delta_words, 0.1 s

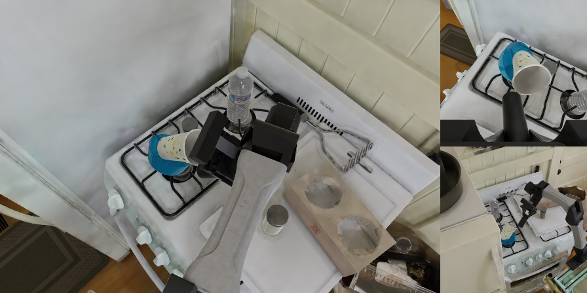R 19 644 284, -55 75 36, 39 -15 91, 34. Camera 815, 0 88 47, 100 -1 0

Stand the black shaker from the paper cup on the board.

R right 7 up 1 near 41 tipnear 7 cw 3 tipright 12 close 34
